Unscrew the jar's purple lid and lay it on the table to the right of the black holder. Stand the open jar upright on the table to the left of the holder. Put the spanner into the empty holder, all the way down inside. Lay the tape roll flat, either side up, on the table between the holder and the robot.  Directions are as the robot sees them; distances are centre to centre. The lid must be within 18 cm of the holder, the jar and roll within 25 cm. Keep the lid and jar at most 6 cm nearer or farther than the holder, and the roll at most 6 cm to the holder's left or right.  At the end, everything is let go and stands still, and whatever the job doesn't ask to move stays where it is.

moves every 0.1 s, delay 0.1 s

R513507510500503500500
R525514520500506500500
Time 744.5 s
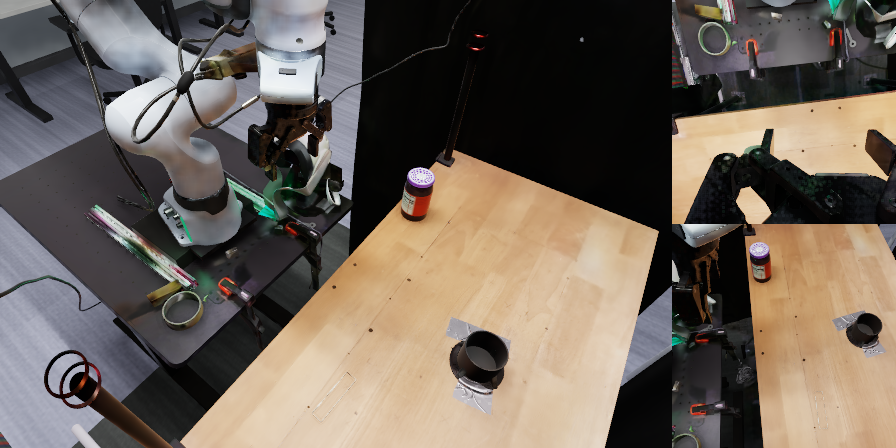C548 R484610381493600503570503571088e392534448

R545524535499511499500
R558531545499515499500
R565535551499518499500
R568536553499520499500
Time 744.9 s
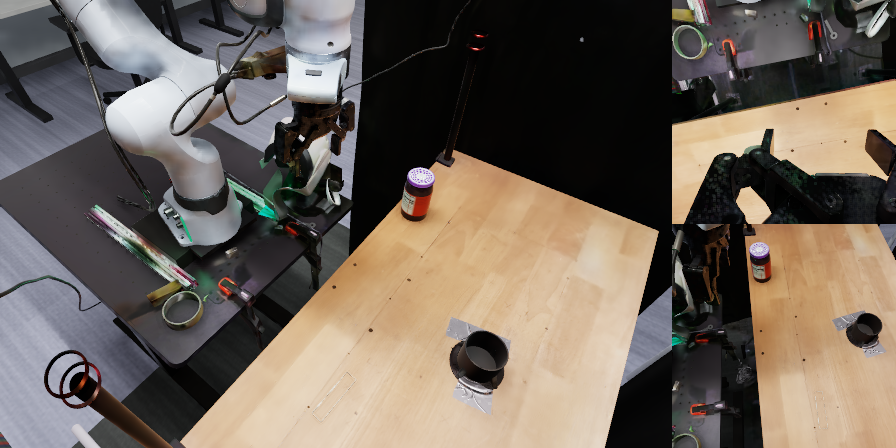C548 R495616390495600502577502564088e396532447

R569536552499521499500
R570535552500522499500
R572534553501523499500
R573534554502523499500
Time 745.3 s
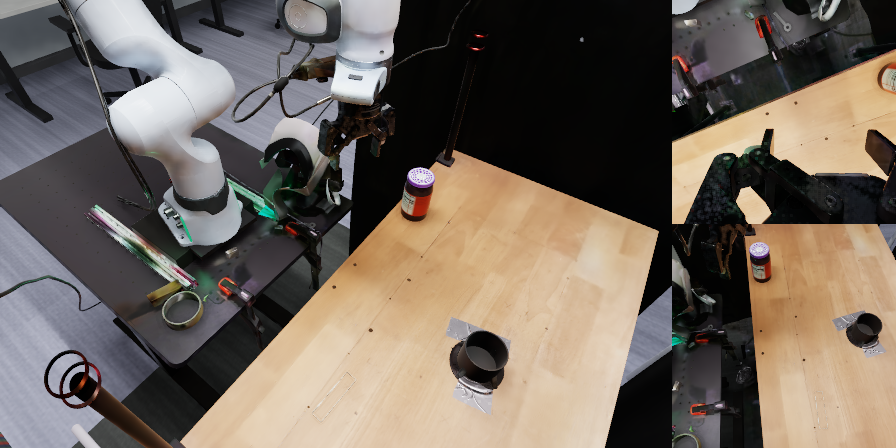C548 R516628407497600499589503545088e409526443

R574535554502523499500
R574537553503523499500
R574540552503522499500
R573542550502521499500
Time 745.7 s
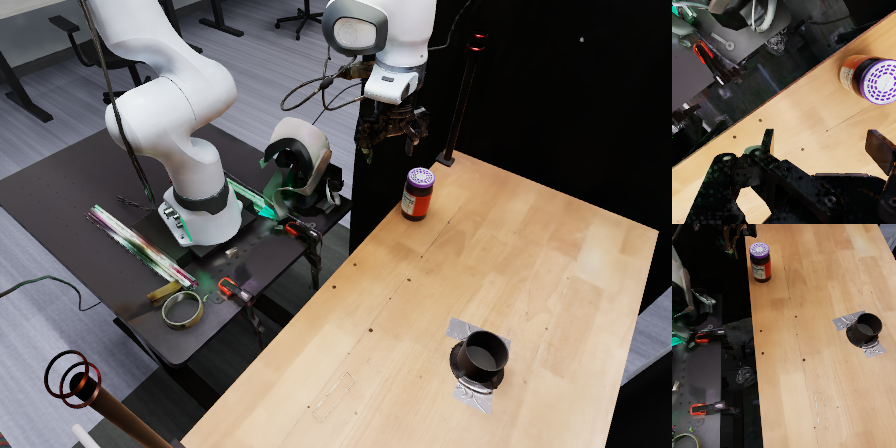C548 R532637422499600498596501528088e424523437

R567542544503518500500
R560542541505515500500
R547537530506510500500
R535533521507507500500
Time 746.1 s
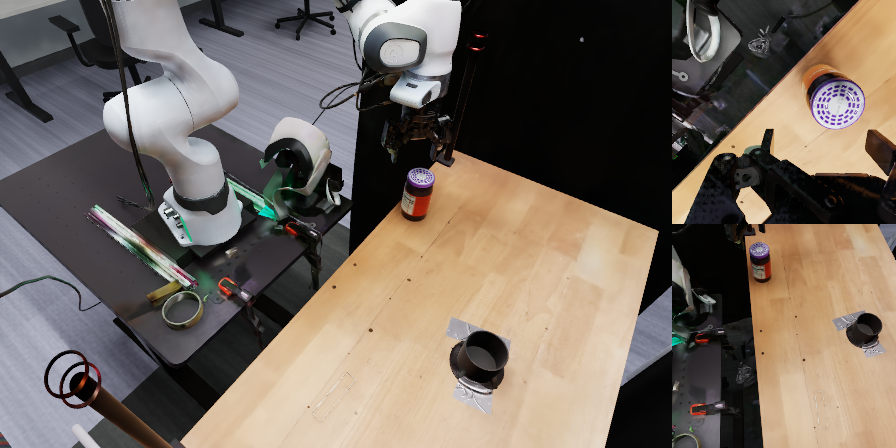C548 R548649433500600495599500513088e445522423

R523522513506504500500
R515511508504503500500
R510503504
R508498502
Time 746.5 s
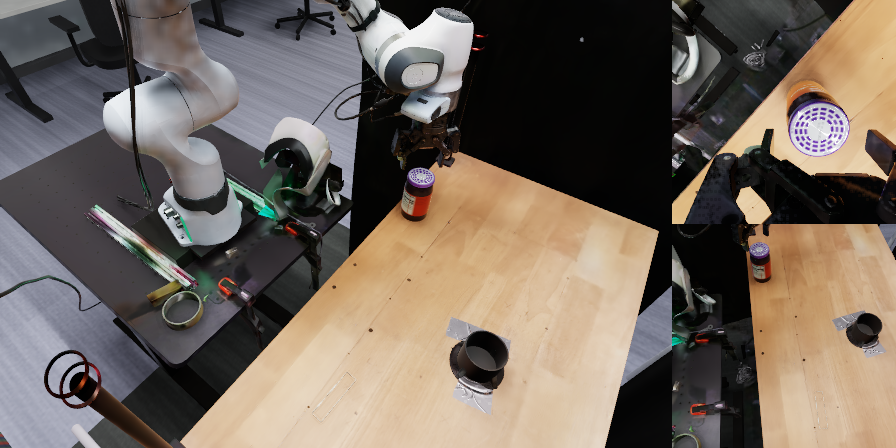C548 R553656437499600500600501509088e457526412

R507497501
R506498500
R504499501
R502500501
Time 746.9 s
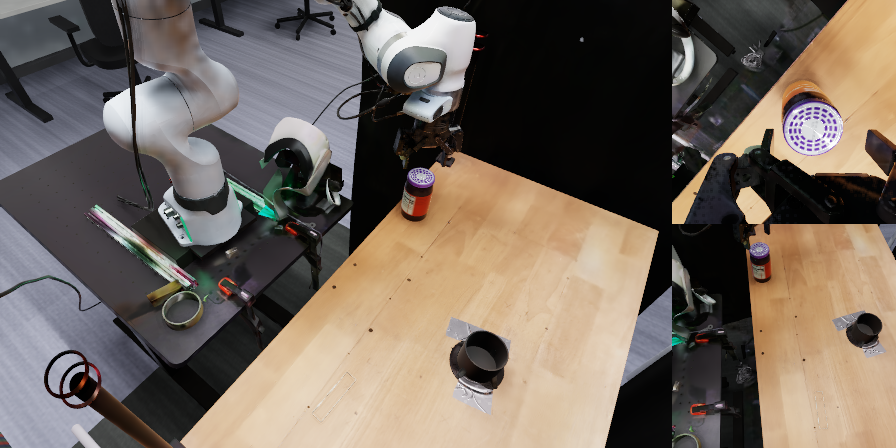C548 R554655437500600500600500508088e458526411

R501501502
hold
hold
hold
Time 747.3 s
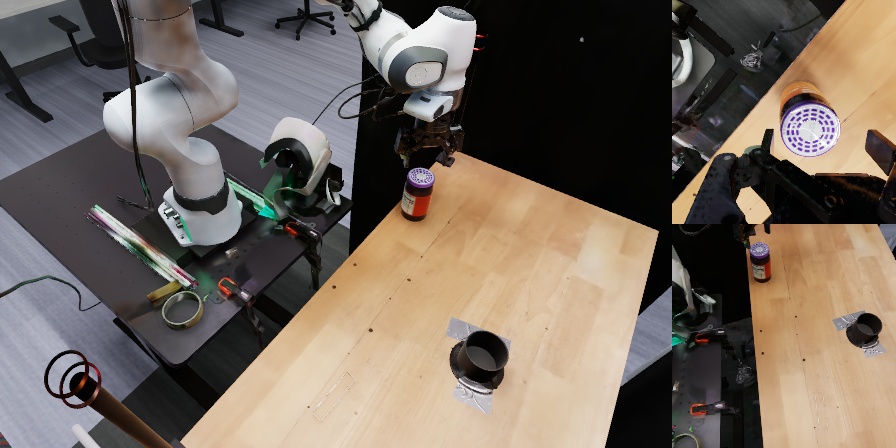C548 R555655438500600500600500508088e458526411

hold
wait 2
R498510497
R496521494
R496526495
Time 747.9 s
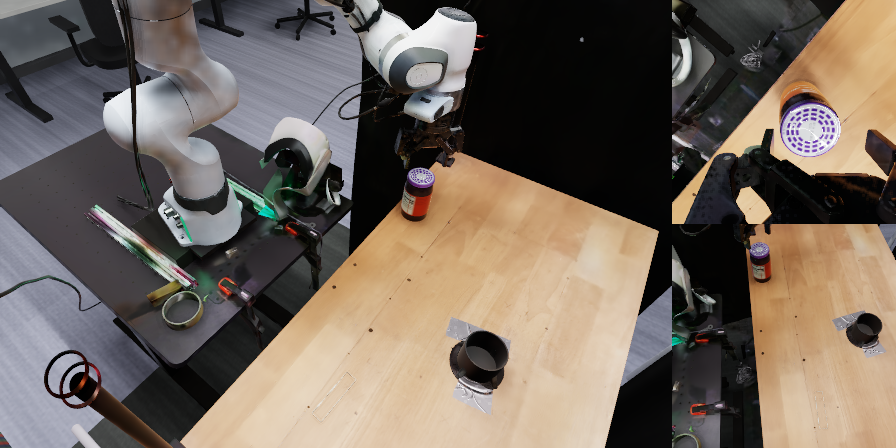C548 R555656437500600500600500508088e459527410

R496527498
R497519501
R499511503
R499504502501500499460
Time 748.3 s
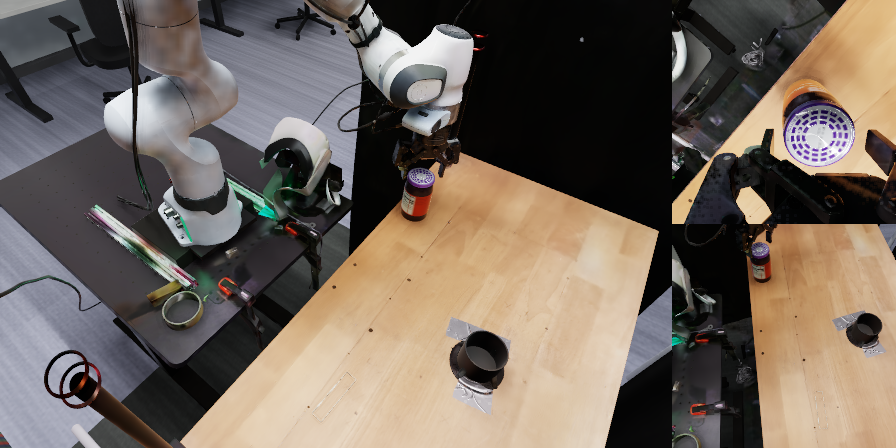C548 R554663436499600500600501508088e463529407

R500501502500500499460
R500500501500500499460
R500500501500500499460
R499500500500500499460
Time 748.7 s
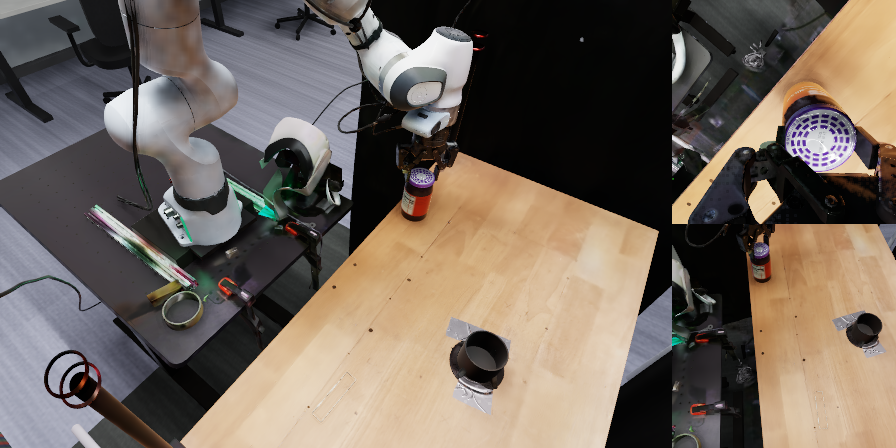C548 R554664436499600500600501508067e463529407

R499500500500500499460
R498503500500500499460
R496507499
R496507499500487499490
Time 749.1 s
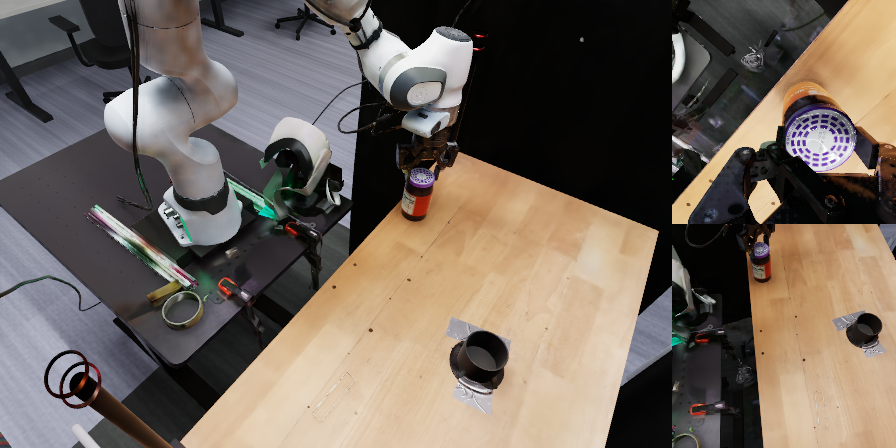C548 R554664437499600500600501508067e463529407

R496507499500474499490
R495507499500454500490
R495507499501439500490
R495507498501428501490
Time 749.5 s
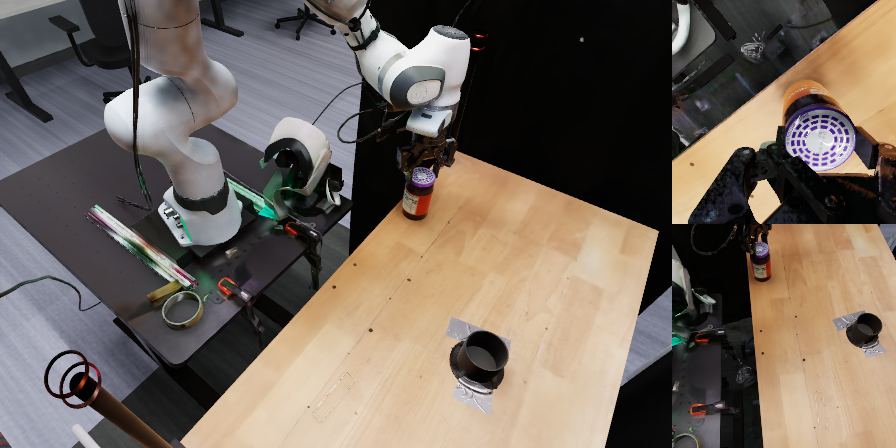C548 R554664437501600498591500542067e463529406

R495507497501423502490
R495507497501421503490
R494507497501420503490
R494507496501426504490
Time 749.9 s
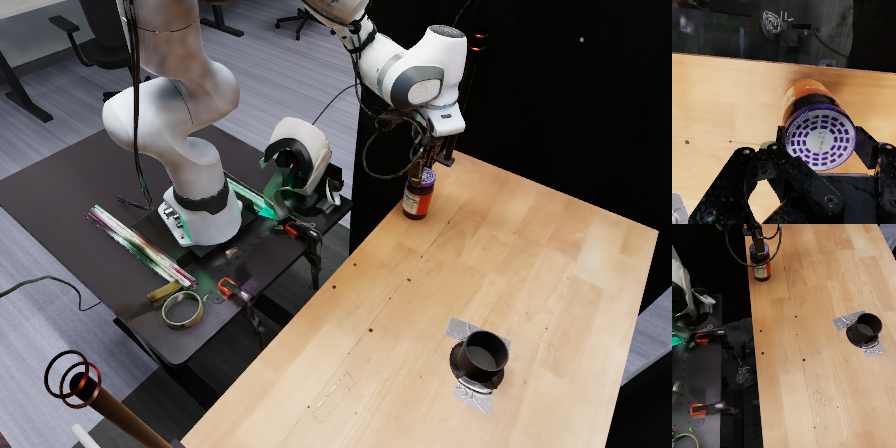C548 R555664437503600498534501594067e463530404

R493507496501431504490
R495502497502453504490
R496498497502472504490
R496491497502486504490
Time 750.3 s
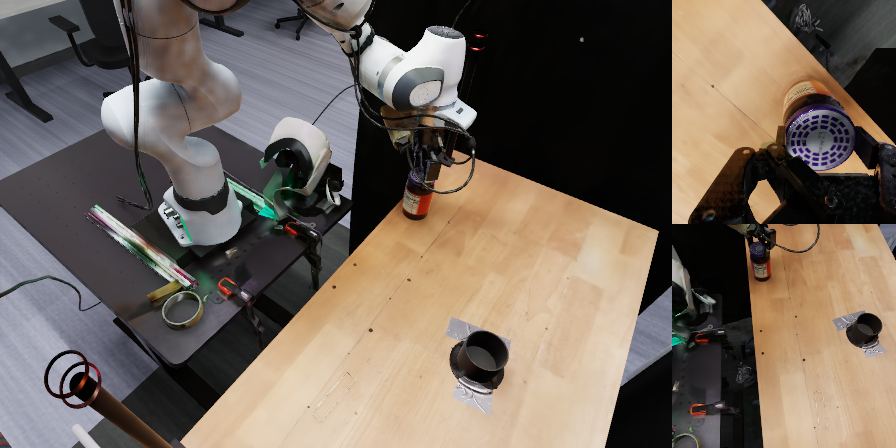C548 R555664437503600499482501598067e463531400

R496484497501492504490
R496474497500495504490
R496467497500497504490
R496472496499497503490
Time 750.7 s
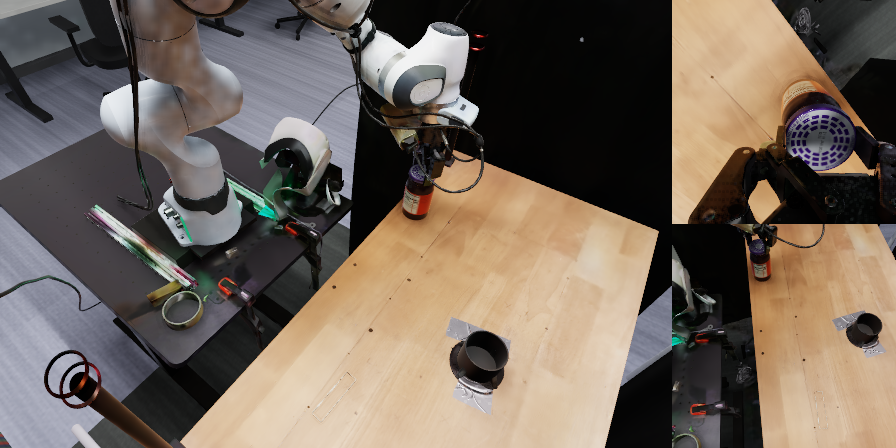C548 R555660438502600502477499597067e462530399

R496479494498498502490
R494487493497498503490
R493492493498498503490
R493493494499498503490
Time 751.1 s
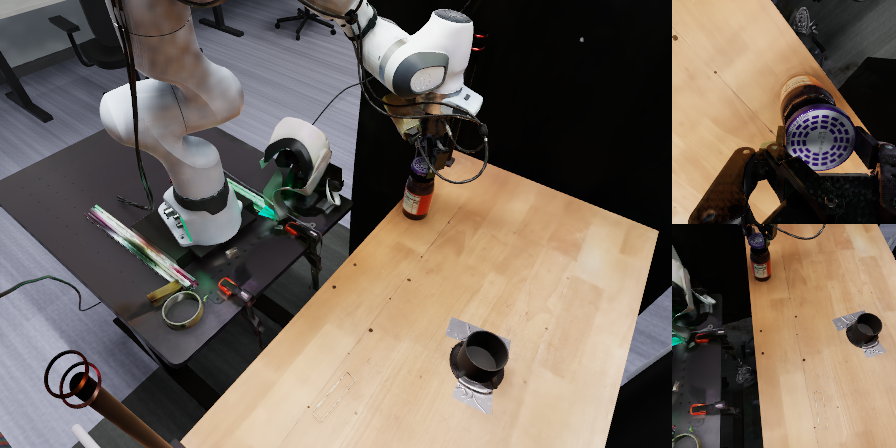C548 R556656438503600501477500597067e459529401

R494494494499498503490
R495494494498498502490
R497496496
R499497498
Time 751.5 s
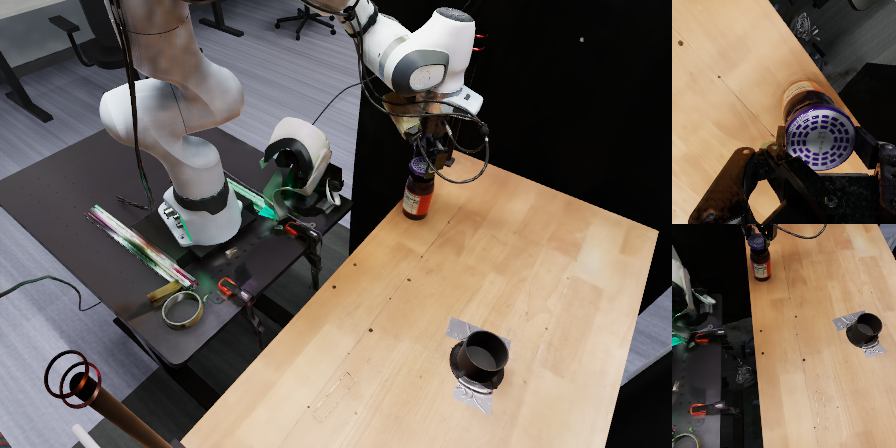C548 R554655437500600501476500597067e458528402

hold
hold
hold
hold
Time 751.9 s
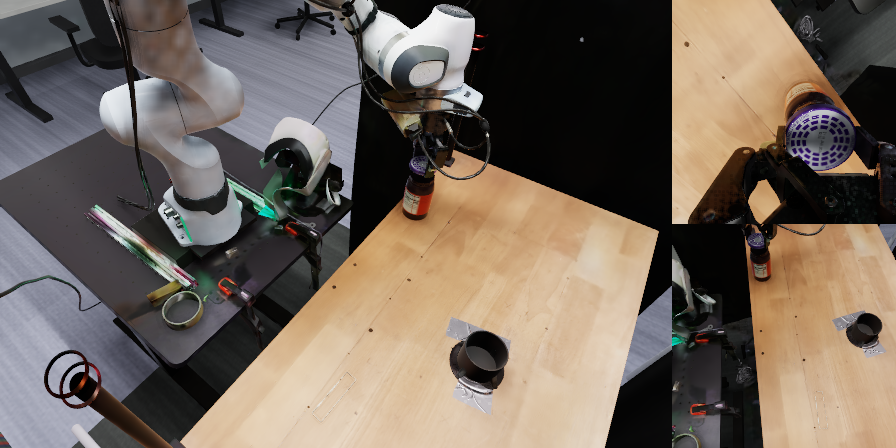C548 R554654436500600499475501597067e457527403

hold
R500496484
R499492467
R498494441
R496500422
R494507412
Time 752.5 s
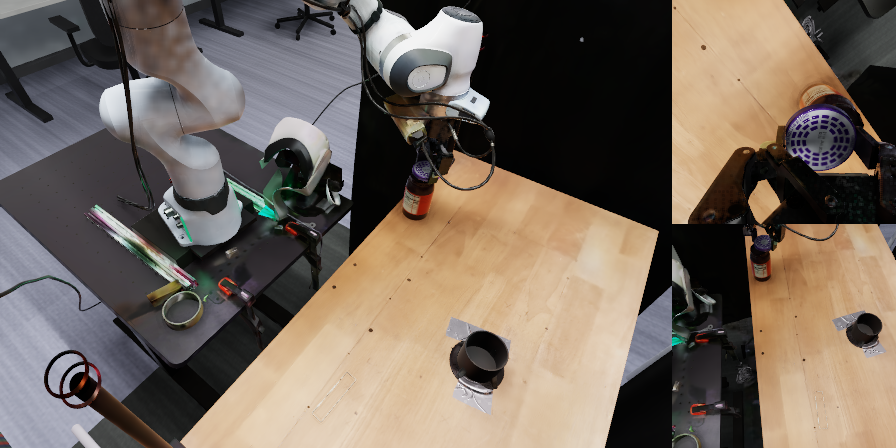C548 R554652426500600501475499597067e455526403

R493512411
R495516413
R497518415
R501521416
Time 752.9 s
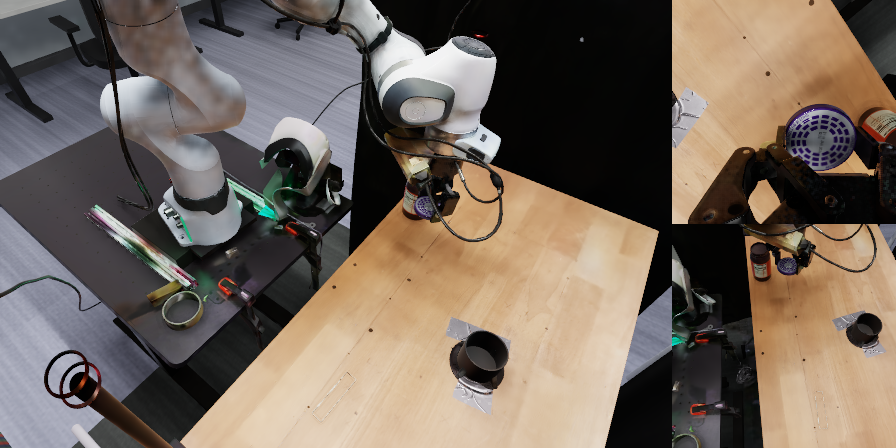C548 R551655393498600498476501597067e452527397

R504523418502498497490
R506526418503498497490
R508529418503499497490
R509532418503499497490
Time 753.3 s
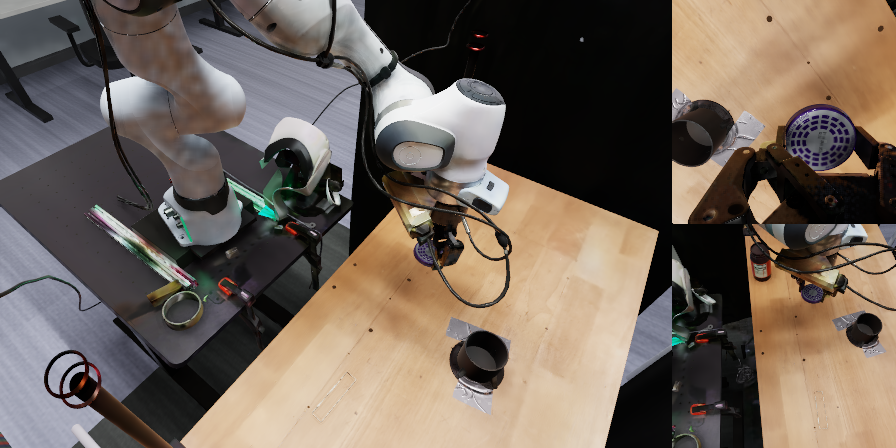C548 R548659366498600497476502597067e451530387

R509535418503499497490
R509538419503498498490
R509541419503498499490
R509546419
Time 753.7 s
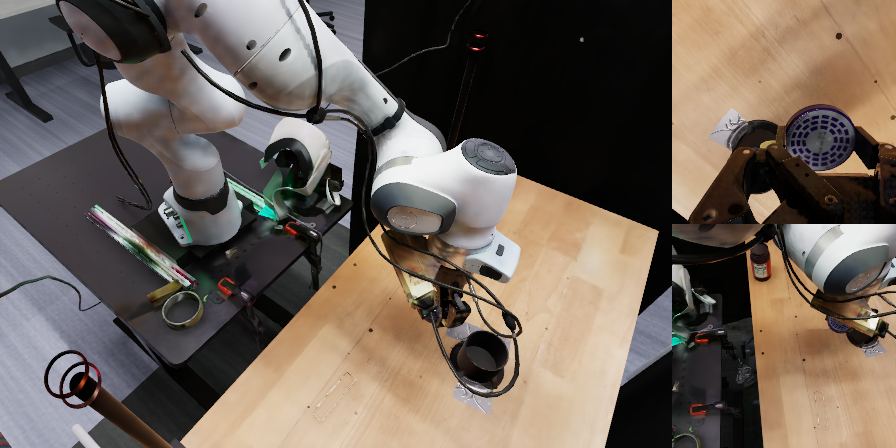C548 R547666339500600499476501597067e452539373

R509550420
R509555426
R509558431
R509557449
